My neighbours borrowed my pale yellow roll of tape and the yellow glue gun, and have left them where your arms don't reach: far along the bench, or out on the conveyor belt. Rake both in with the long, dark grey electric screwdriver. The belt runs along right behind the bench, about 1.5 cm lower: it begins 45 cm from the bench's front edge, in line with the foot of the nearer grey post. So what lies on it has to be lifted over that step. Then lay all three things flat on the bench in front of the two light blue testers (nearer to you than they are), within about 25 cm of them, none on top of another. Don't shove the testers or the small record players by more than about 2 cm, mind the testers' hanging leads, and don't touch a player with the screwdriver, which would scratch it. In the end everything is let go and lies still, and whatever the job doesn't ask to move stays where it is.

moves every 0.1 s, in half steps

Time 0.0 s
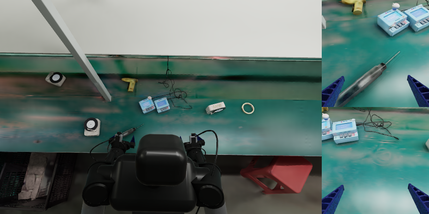C570 R550785304487558581599502515104e569723185 L446787305515557581598498482103e427725186

L496504509504502501500
L495510518509504502500
L492518538520514505491
L493524554531522506491
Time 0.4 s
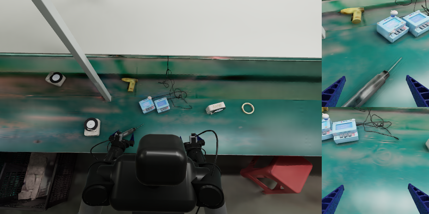C570 R550785304487558581599502515104e569723185 L445789311520547586597503476097e419727193

L501530548530538504486
L511530538530552502490
L500536515518560503487
L493544491505564505491
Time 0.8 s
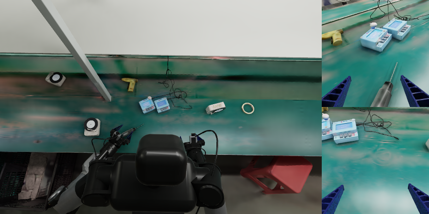C570 R550785304487558581599502515104e569723185 L446795316553532579581509442080e391723217

L465550471490562507488
L442552456479560512492
L430540460477544515492
L431530468479530514500
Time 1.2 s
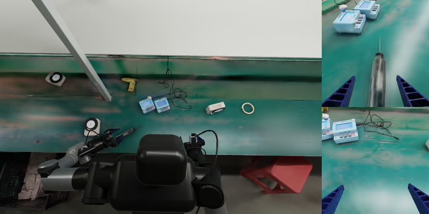C570 R550785304487558581599502515104e569723185 L435803308574545549554503416067e378711242

L452518476484518509500
L468510488491510507500
L488504493497506503500
L495502497
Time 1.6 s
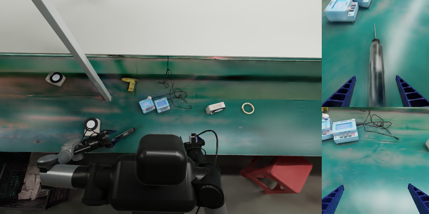C570 R550785304487558581599502515104e569723185 L430805306576551541548500412066e377708247

L500500500
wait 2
L504510501
L509518504
L519534507
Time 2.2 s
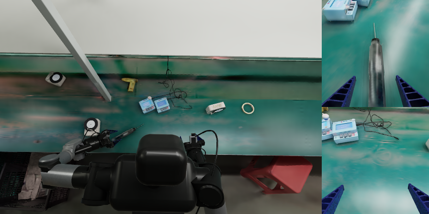C570 R550785304487558581599502515104e569723185 L431808306576551541547500412066e379711248

L522544512
L525548514
L523548514
L519538509
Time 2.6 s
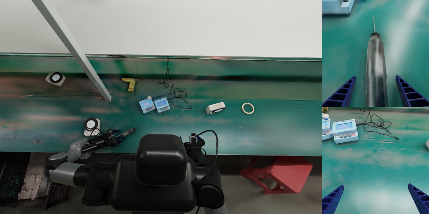C570 R550785304487558581599502515104e569723185 L436817309576551541547500412066e383720250

L514526506
L505514503500500500460
L502504501500500500460
L500500500500500500460
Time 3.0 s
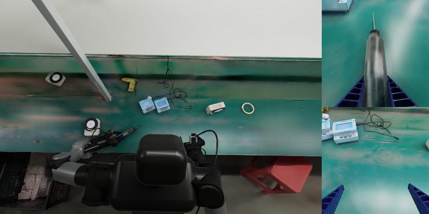C570 R550785304487558581599502515104e569723185 L437820309576551541548500412034e385722251

L502500501500500500466
L502500501500500500466
L502500501500500500466
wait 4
L500488500
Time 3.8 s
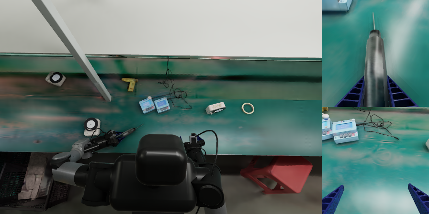C570 R550785304487558581599502515104e569723185 L437819309576551541547500412034e385721251

L500476500
L502446506497498497490
L502422514495494495490
L502406543481478491490
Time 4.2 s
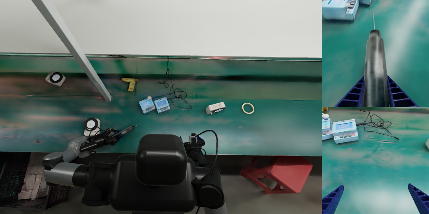C570 R550785304487558581599502515104e569723185 L436808312574553542552494415034e380712251

L504404563466464485490
L508418579463458479490
L506442579459456479490
L504458578460454478490
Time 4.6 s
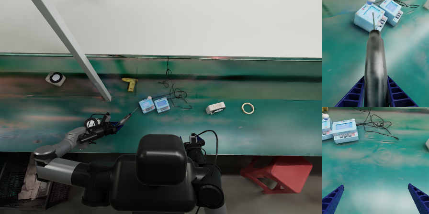C570 R550785304487558581599502515104e569723185 L436794327566556549574462444034e377699257

L502464580463454479490
L502470572464452477490
L501468575466452476490
L501472568466452474490
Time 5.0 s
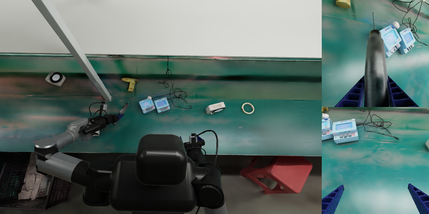C570 R550785304487558581599502515104e569723185 L436789343557561556578438488034e378694265

L499470571470450473490
L498472567471448473490
L502474564471448473490
L504474559473450470490
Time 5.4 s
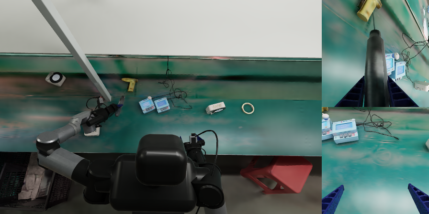C570 R550785304487558581599502515104e569723185 L434784356546564562559426532034e381691272

L506474559477450469490
L501478556477446469490
L503476555478446467490
L506476550482446466490
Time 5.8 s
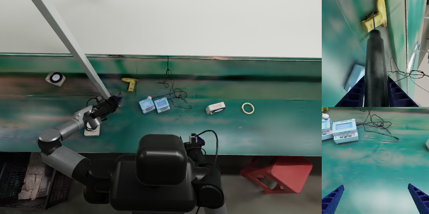C570 R550785304487558581599502515104e569723185 L434780367535566567521425563034e383694274

L504478549484446465490
L502478545485446463490
L502478543485444463490
L499480540488444464490
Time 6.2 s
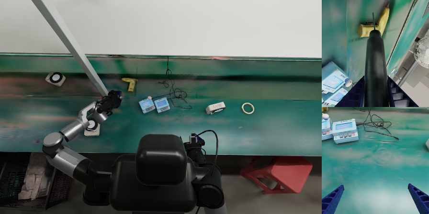C570 R550785304487558581599502515104e569723185 L434777376523567571473435571034e385705273

L503478541492446463490
L504480536493444460490
L501482533495444462490
L500484529497446461490
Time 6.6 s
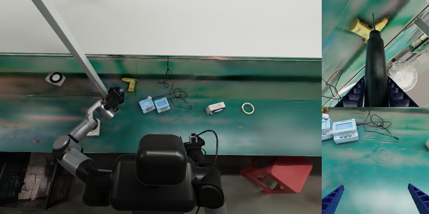C570 R550785304487558581599502515104e569723185 L434774383511567574430453553034e391718273

L502482529497444461490
L501484525499444461490
L503486524503446460490
L499492517503452466490
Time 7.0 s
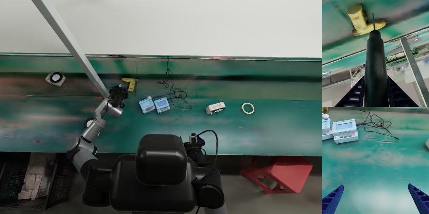C570 R550785304487558581599502515104e569723185 L435772387499565576404477519035e402730274

L499490513504458470490
L498492509504472478490
L500496506502484487490
L495498504501492496490
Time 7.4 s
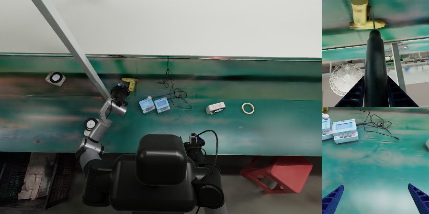C570 R550785304487558581599502515104e569723185 L435772389494565576400490501035e409735275

L499498502
L499494502
L499494504
L499494504
L499494504
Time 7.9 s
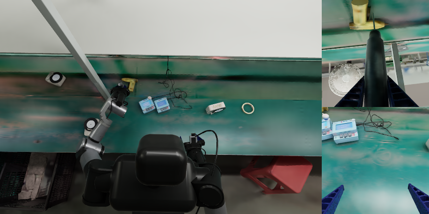C570 R550785304487558581599502515104e569723185 L435771389494565576400490500035e410735275

L499496502
hold
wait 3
L501500512502500499490
L500502523506500498490
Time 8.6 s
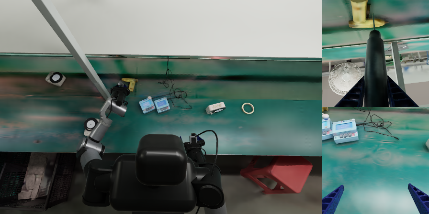C570 R550785304487558581599502515104e569723185 L435771390494564577400490500035e410735275

L501504548510500499490
L498508567513498501490
L499510584516498499490
L499514592516498499490
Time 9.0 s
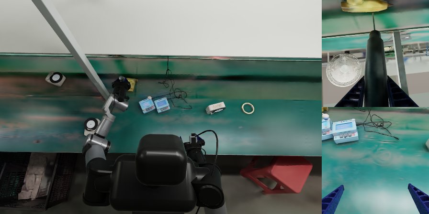C570 R550785304487558581599502515104e569723185 L435772406494554584400491499035e419735282

L497526578513498501490
L497534563510500499490
L495548535
L495552512
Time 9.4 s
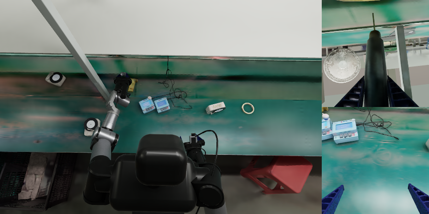C570 R550785304487558581599502515104e569723185 L435777417494548588400491499035e429731290

L498548499498496499490
L497540497
L494518493488490493490
L486502487478482490490
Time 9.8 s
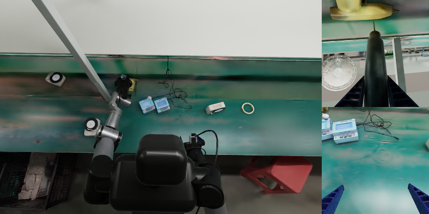C570 R550785304487558581599502515104e569723185 L433786415490555583400494492035e433730292

L481484485475472486490
L472486475470462482490
L474488474477460477490
L476494474484462480490
